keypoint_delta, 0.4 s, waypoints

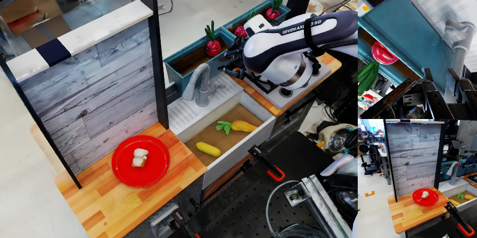R 139 756 731, -55 75 37, -9 38 -92, 27. Camera 1038, 0 83 57, 100 0 0

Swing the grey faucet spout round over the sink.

R428434502517537450527513498
